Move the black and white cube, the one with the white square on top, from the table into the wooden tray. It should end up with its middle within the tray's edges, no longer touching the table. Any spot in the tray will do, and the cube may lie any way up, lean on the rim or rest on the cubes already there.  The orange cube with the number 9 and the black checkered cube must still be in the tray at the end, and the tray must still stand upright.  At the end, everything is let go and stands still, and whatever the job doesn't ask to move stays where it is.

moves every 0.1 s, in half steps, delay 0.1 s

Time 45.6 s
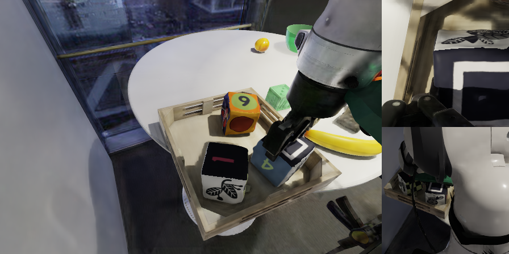C546 R548579305499600500419500442077e626439258

R500500500500500500508
R498498499
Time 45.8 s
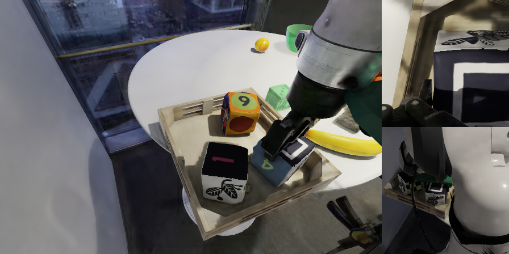C546 R548580305499600500419500442088e626439258

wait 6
R500480500
R500462500
R500428500
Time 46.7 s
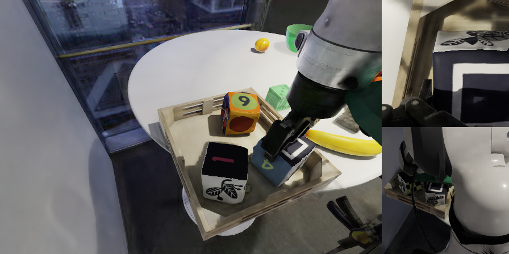C546 R548579305499600501419499442088e627439258

R504400497
R504386495
